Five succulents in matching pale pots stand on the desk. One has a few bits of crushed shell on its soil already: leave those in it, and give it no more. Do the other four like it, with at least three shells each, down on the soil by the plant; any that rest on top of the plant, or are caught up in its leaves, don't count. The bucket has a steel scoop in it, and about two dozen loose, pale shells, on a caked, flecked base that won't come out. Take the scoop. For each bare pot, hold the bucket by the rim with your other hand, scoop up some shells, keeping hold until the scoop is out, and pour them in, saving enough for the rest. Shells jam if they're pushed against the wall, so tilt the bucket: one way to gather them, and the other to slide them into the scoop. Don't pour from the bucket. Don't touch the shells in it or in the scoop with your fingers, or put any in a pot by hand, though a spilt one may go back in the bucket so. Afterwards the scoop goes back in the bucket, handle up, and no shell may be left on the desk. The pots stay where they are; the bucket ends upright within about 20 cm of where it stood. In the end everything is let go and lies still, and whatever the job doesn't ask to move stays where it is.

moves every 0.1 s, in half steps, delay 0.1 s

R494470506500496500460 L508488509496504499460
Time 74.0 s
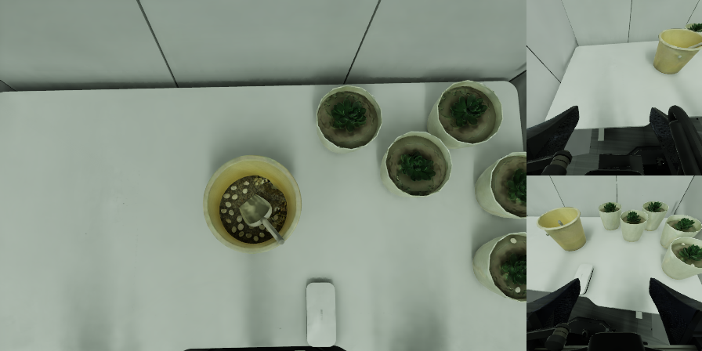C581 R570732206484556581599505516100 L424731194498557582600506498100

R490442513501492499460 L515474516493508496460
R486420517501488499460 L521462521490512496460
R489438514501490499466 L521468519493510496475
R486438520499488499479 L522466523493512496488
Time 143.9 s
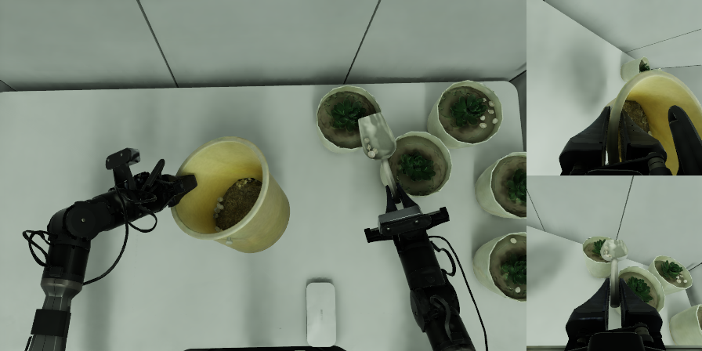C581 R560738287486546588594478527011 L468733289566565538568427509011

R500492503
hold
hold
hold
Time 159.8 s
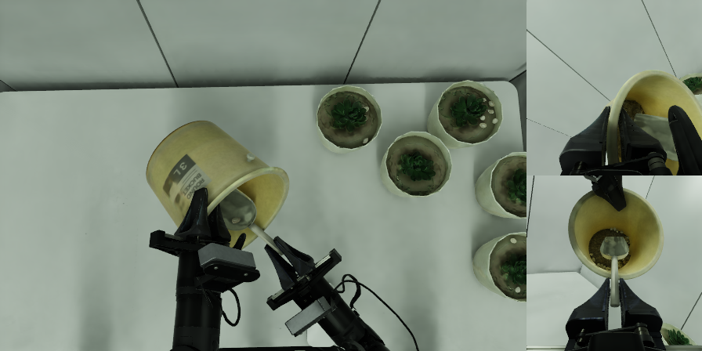C581 R504715260435482573574467558011 L481678277502525597575564482011

R537476481479502481490 L487526521490500504490
R536488476468502476490 L487538521487500498490
R533496474464502474490 L488544522484502496490
R530492476464502474490 L487550524485502493490
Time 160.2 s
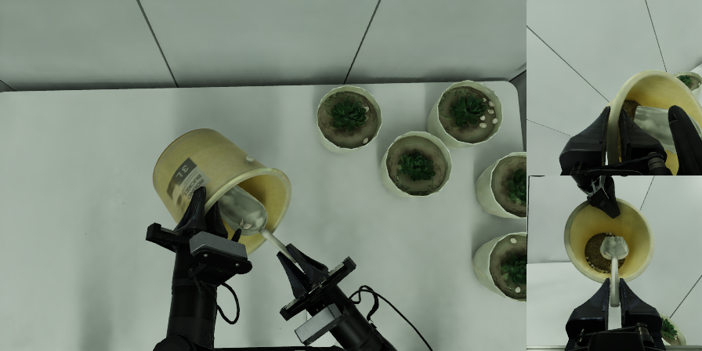C581 R509713257435499576571465561011 L481684278506535594580554475011

R527484479465502476490 L484556524483502491490
R524482482465502476490 L484560524483502491490
R521482485465502476490 L487558524483504491490
R519484487465502476490 L487558524482504490490
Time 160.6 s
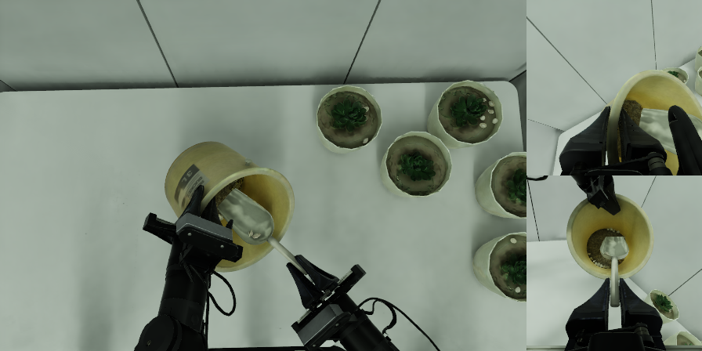C581 R513714253437527573565467569011 L479695279511547588587538469011

R516484490465502476490 L488558525483506488490
R517484489469502477490 L488570525480506486490
R518488490471504478490 L490580527478506483490
R527490485480506488490 L490588527476506481490
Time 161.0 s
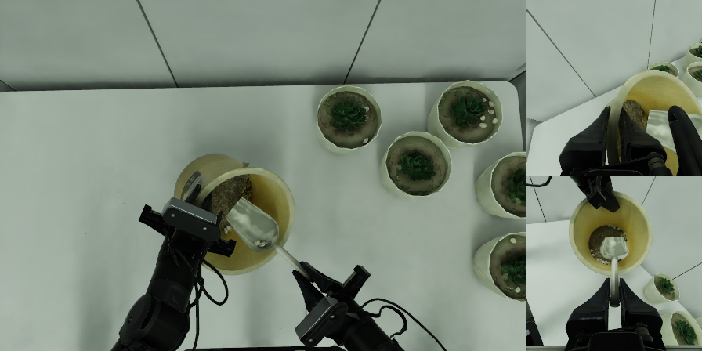C581 R516713250443551565560473575011 L477706281519558580591520464011

R536488476487508498490 L493590527478506480490
R531484483496508504490 L494566523485506487490
R538474482501510507490 L494558523486506486490
R548474478503512509490 L490558524483504480490
